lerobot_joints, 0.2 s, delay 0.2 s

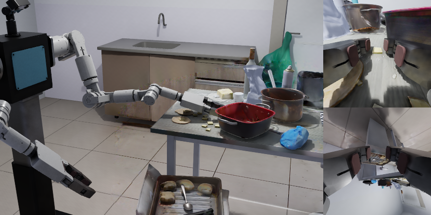R joints 119 -84 80 111 36 -99 -17, 555 -258 -63, 44 51 -74, -70 71 7, 59. L joints -115 -100 82 -77 29 26 -16, 930 573 23, 94 21 -26, 21 -98 -3, 53. Torso joints 342. Base. Head 20 57. Camera 1308 -1276 734, -37 86 -34, 92 39 0
{"right_j1.pos": 118.9, "right_j2.pos": -84.1, "right_j3.pos": 79.8, "right_j4.pos": 110.7, "right_j5.pos": 35.9, "right_j6.pos": -98.9, "right_j7.pos": -17.0, "right_grip.pos": 58, "left_j1.pos": -114.7, "left_j2.pos": -100.3, "left_j3.pos": 82.4, "left_j4.pos": -76.6, "left_j5.pos": 28.7, "left_j6.pos": 26.5, "left_j7.pos": -16.2, "left_grip.pos": 52, "t1.pos": 342.1, "forward.pos": 0.0, "left.pos": 0.0, "turn_left.pos": 0.0, "pan.pos": 20.1, "tilt.pos": 57.2}

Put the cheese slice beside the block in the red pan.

{"right_j1.pos": 118.9, "right_j2.pos": -84.1, "right_j3.pos": 79.8, "right_j4.pos": 110.7, "right_j5.pos": 35.9, "right_j6.pos": -98.9, "right_j7.pos": -17.0, "right_grip.pos": 56, "left_j1.pos": -114.0, "left_j2.pos": -99.7, "left_j3.pos": 82.8, "left_j4.pos": -75.5, "left_j5.pos": 30.2, "left_j6.pos": 24.7, "left_j7.pos": -18.9, "left_grip.pos": 50, "t1.pos": 342.1, "forward.pos": 0.0, "left.pos": 0.0, "turn_left.pos": 0.0, "pan.pos": 20.0, "tilt.pos": 57.1}
